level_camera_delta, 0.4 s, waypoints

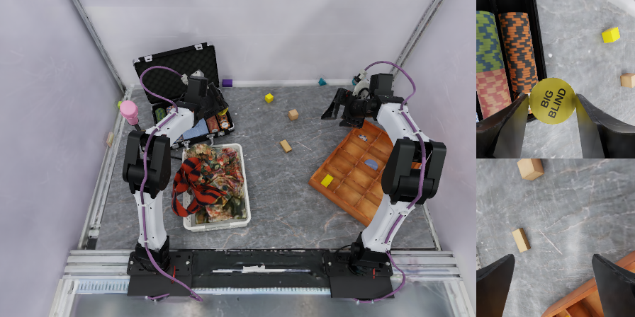R 317 827 623, -41 71 57, 87 49 1, 81. L -89 842 694, 27 62 73, 84 -52 14, 48. Camera 960, -2 87 49, 100 2 0

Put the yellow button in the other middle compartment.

R397436501555456513499 L591423464511512440489
